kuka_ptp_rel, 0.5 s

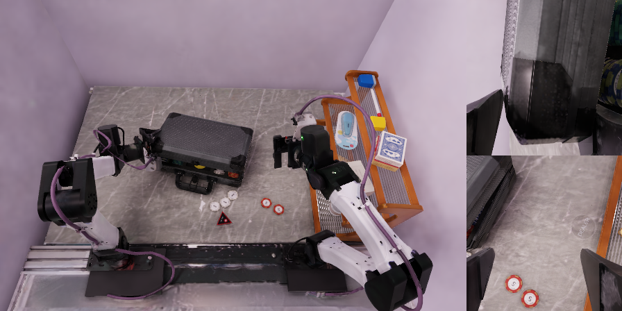R joints 22 55 50 -31 8 6, 279 -216 212, 80 17 -57, 20 -98 0, 86. L joints 6 93 38 17 59 99, 388 219 107, 50 -81 -30, -52 0 -85, 67. Camera -187 -1 951, 52 -4 -85, -1 -100 4

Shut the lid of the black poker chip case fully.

L: PTP_REL {A1 3.80, A2 2.15, A3 2.09, A4 -2.68, A5 2.44, A6 7.21}
L: GRIP(64.0)
